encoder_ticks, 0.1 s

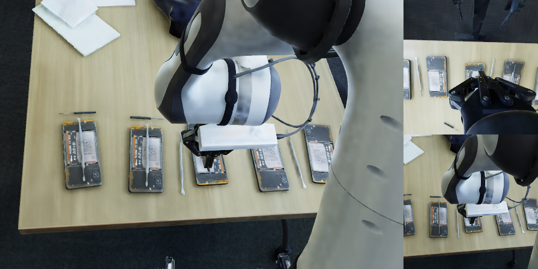R joints 9 28 -6 -140 6 158 -8, 424 3 53, -17 -2 -99, -7 100 -1, 4. Camera -32 211 850, 53 -21 -82, -9 -98 19
2145,2370,1977,452,2114,3850,1957,4

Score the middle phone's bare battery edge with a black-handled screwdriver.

2083,2402,2032,409,2153,4037,1910,0
